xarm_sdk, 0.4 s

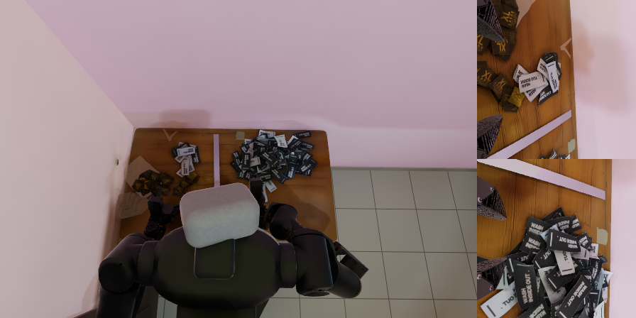R 294 -96 69, 60 10 -79, 10 -99 -5, 51. L 274 230 116, 82 -11 -57, -13 -99 1, 92. Camera 41 -44 1268, 31 0 -95, 1 -100 1
right.set_servo_cartesian([293.9, -96.2, 69.0, -176.1, -37.7, 3.4])
right.set_gripper_position(469)
left.set_servo_cartesian([274.3, 230.4, 115.5, 179.3, -55.4, -6.7])
left.set_gripper_position(850)

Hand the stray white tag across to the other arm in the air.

right.set_servo_cartesian([239.3, -165.2, 70.1, -174.5, -34.3, 3.7])
right.set_gripper_position(483)
